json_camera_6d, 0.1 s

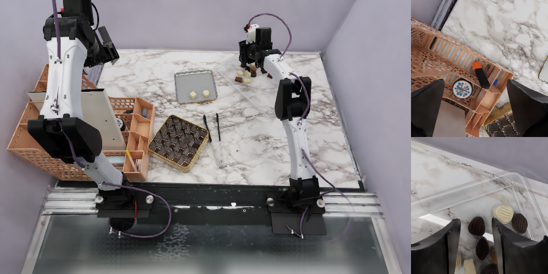R 189 -389 1099, -30 -46 84, 93 -32 16, 40. L -354 -238 750, -33 -12 94, 87 -44 25, 86. Camera 839, 0 -48 -88
{"right": {"position": [0.189, -0.389, 1.099], "rotation": [-0.193, -0.829, -0.525, 0.934, -0.320, 0.161], "gripper": 0.040}, "left": {"position": [-0.354, -0.238, 0.750], "rotation": [-0.380, -0.891, -0.247, 0.865, -0.437, 0.246], "gripper": 0.086}}

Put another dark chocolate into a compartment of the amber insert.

{"right": {"position": [0.190, -0.372, 1.125], "rotation": [-0.199, -0.853, -0.483, 0.934, -0.315, 0.172], "gripper": 0.041}, "left": {"position": [-0.354, -0.238, 0.750], "rotation": [-0.381, -0.891, -0.246, 0.865, -0.438, 0.246], "gripper": 0.086}}
